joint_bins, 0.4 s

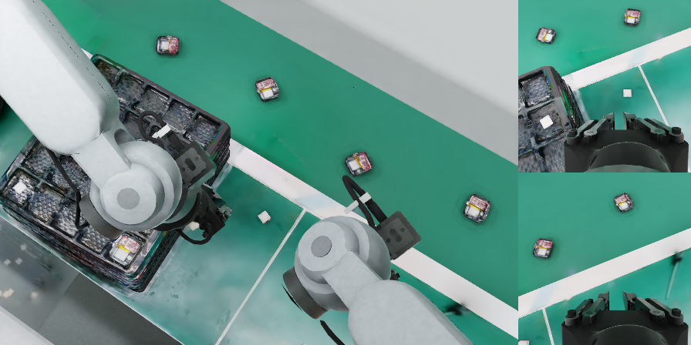R joints 18 28 -89 117 135 8 60, 403 -277 98, 34 -13 -93, -36 -93 0, 22. L joints 156 76 -85 -112 -139 -5 -61, 342 -44 117, 34 -13 -93, -34 -94 0, 15. Camera 165 -222 973, 28 18 -94, 55 -84 0

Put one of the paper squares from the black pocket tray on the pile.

134 114 127 128 126 114 122 66 149 146 136 165 138 134 145 40
